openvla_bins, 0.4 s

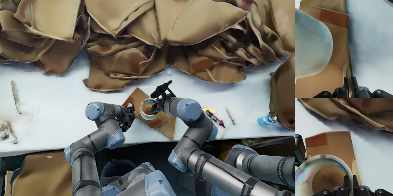R 44 20 1001, -34 -7 94, 74 -63 22, 9. L -78 87 1079, 42 12 90, -56 81 15, 9. Camera 1096, 3 -30 -95

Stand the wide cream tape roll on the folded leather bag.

128 130 134 128 128 128 1 128 128 128 128 128 128 1
